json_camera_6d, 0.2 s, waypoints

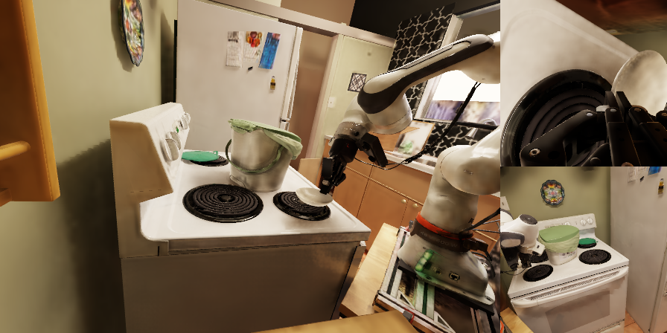R 225 72 605, -46 87 -17, -62 -46 -64, 5. Camera 305, 13 -94 -30
{"arm": {"position": [0.225, 0.072, 0.605], "rotation": [0.636, 0.185, -0.749, -0.620, -0.455, -0.639], "gripper": 0.005}}

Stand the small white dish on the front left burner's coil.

{"arm": {"position": [0.230, 0.067, 0.643], "rotation": [0.596, 0.191, -0.780, -0.641, -0.471, -0.606], "gripper": 0.000}}
